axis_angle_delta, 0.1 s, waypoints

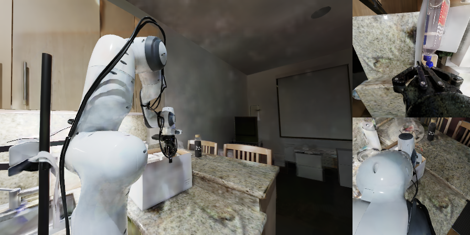R 467 286 244, -1 -1 -100, 10 100 -1, 4. Camera -84 -341 502, 70 71 3, 71 -70 -4

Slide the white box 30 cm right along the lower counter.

position: 0.5 -1.6 1.8; rotation: 0.95 -0.21 -0.22 0.7; gripper: 0.0
